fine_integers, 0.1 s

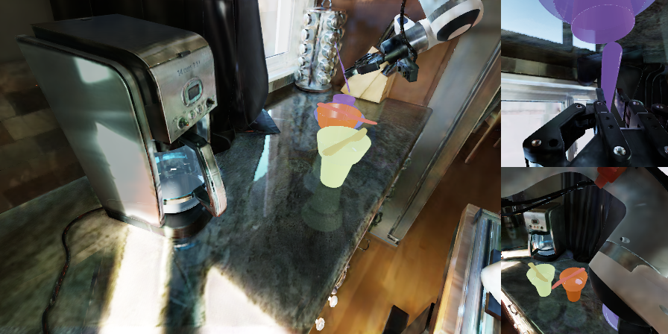R 567 -317 177, 72 43 -55, -50 87 2, 15. Camera 256 535 420, 52 -60 -61, -75 -66 1
56733,-31746,17740,-5464,21040,3256,1531

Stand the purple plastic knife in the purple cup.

56867,-32387,13450,-5562,20974,3064,28
